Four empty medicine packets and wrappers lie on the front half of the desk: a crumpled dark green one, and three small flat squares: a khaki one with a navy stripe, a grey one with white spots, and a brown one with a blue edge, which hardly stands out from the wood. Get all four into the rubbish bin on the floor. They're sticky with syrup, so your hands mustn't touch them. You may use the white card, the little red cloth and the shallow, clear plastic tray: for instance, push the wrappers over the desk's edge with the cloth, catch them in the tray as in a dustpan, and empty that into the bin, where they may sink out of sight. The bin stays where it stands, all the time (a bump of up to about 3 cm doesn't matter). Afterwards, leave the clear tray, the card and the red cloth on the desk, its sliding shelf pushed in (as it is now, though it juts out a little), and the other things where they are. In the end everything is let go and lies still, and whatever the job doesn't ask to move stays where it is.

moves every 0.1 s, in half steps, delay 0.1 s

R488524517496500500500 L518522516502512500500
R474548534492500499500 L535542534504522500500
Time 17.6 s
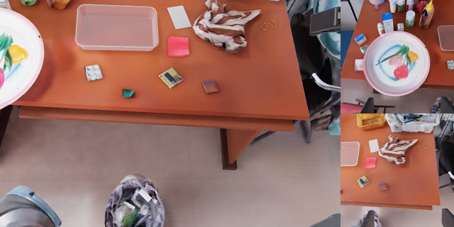C562 R585612349495586550600501507088 L404614341496588548600502506087

R453590564486502499500 L566580563508542501491
R435624586480502498500 L592610586512558501491
R421650604476504500500 L612634604514570501485
R412668616474504499500 L625648615516576502485
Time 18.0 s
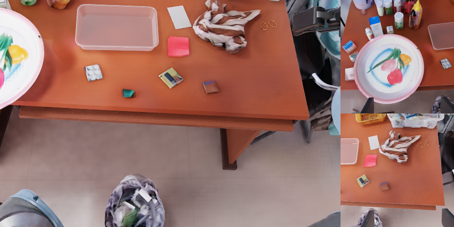C562 R581620356496589546600501506088 L410622347503586551600502491083

R407676621474504499500 L632656620516580500487
R405682623472504499500 L636660621516582500488
R405684625472504499500 L638662621516584500487
R405684625472504497500 L638664621516586502488
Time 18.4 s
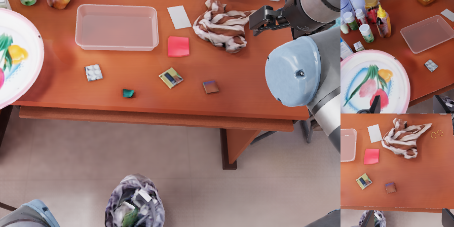C562 R570641370497593536600501504088 L425640362519583552592504460069

R403684627472504497500 L638664621516586502488
R403682627472504497500 L638664621516586502488
R403684627472504499500 L638666621518584502488
R403684627472504499500 L639666619518584500488
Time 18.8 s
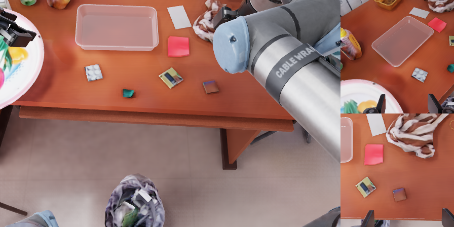C562 R559663385499597525600501503088 L441659377537580548572508431057

R403684627472502499500 L638664621518584500487
R403684627472502499500 L638664621518584500488
R405682627472502499500 L636662621516584500487
R405680625472504499500 L635662618516584502488
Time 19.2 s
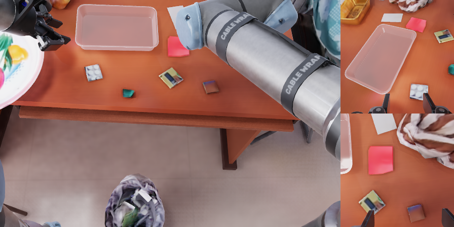C562 R547684400499599513600500501088 L457679391552577537544514411045

R417658608476504500500 L616642602514572501491
R430636591480504498500 L599622589512562501492
R451594561486502499500 L570586559508542499500
R468560539490500499500 L544554537506526499500
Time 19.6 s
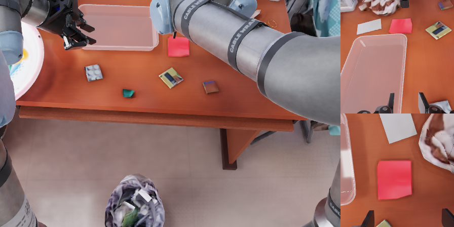C562 R537703414500600503600500500088 L471696404561576524514520403034

R482534520 L524530521504514498500
R491516511 L513514509502508500500
R493508505 L506508505
R496504504 L504504502
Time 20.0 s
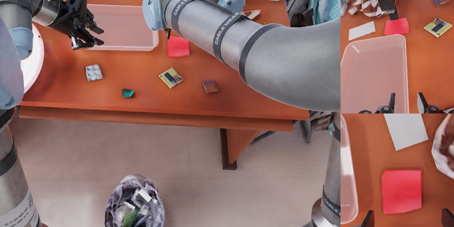C562 R535709417500600500600500500088 L475701407563575521506522403033

hold
hold
hold
hold
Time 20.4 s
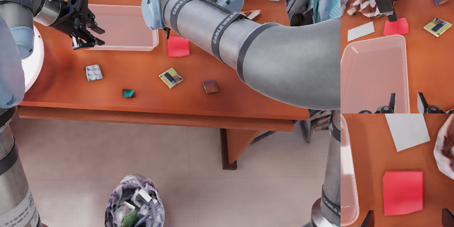C562 R534709418500600499600500500088 L476702408563575520505522403033

hold
R500522500 L498522504
R500546500 L497544510
R498566502502498500500 L496570516
R498578502 L496588518
R498572502 L496584518
R500562500 L497576514
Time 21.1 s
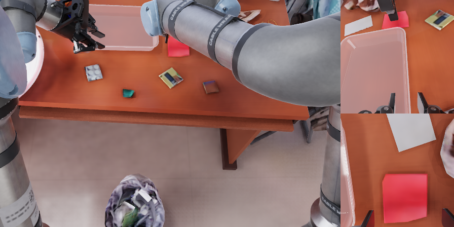C562 R534716418500600500600500500088 L475709409563575520505522402033

R502542500 L497554508
R502526498 L498534504
R502516498 L500518502
R502508498 L500508502
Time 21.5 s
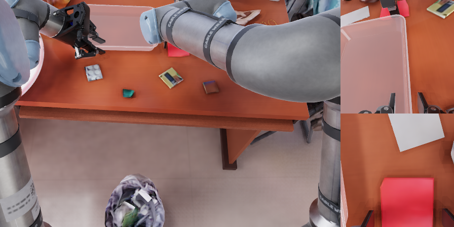C562 R534721418500600500600500501088 L475716410563575520505522402033

R502506500 L500504502
hold
hold
hold
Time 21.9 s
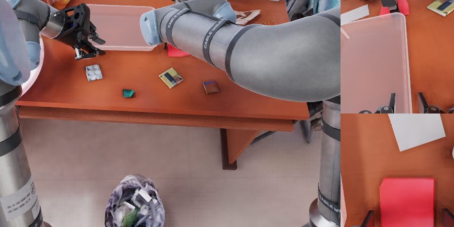C562 R534722418500600500600500501088 L475717410563575520505522403033

hold
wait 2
R500498500500498500460 L500498500500500500466
R500498500500498500460 L500498500500500500466
R500498500500498500460 L500498498500500500466
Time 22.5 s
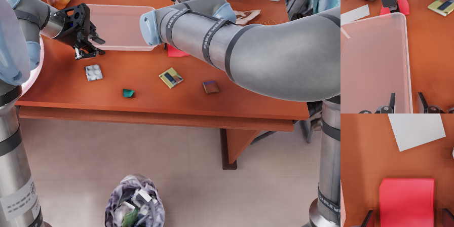C562 R534722418500600500600500501088 L475717410563575520505522403033

hold
R500498500500500500460 L500498500500500500483
R500494498498500500460
R500494498500500500460
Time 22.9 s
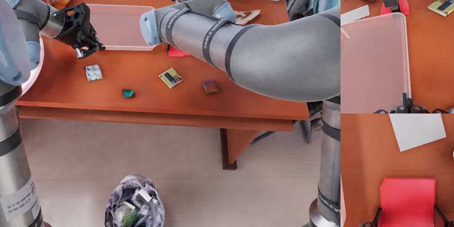C562 R534722418500600500600500502067 L475717410563575520505522403003

R500496498500500500460
R498496500
R498496500
R498496500
R498496500
R508470497 L490474495
R519444492 L483448490
